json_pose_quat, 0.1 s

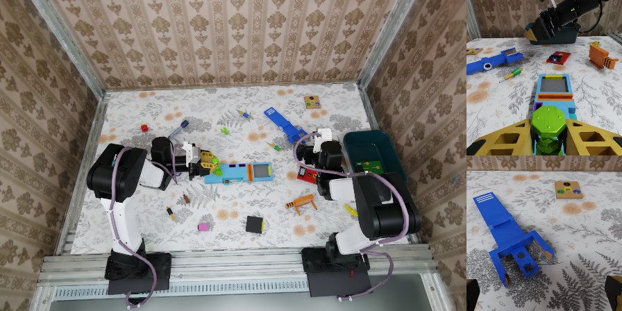R 383 -286 89, 90 0 -43, 1 -100 2, 93. L 317 65 94, 7 -99 -11, -100 -7 0, 21. Camera -138 -9 939, 49 1 -87, -3 -100 -2
{"right": {"position": [0.383, -0.286, 0.089], "rotation": [0.005, 0.844, 0.012, 0.536], "gripper": 0.093}, "left": {"position": [0.317, 0.065, 0.094], "rotation": [0.455, 0.543, -0.509, 0.489], "gripper": 0.021}}

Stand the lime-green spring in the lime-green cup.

{"left": {"position": [0.312, 0.061, 0.089], "rotation": [0.466, 0.528, -0.517, 0.487], "gripper": 0.009}}
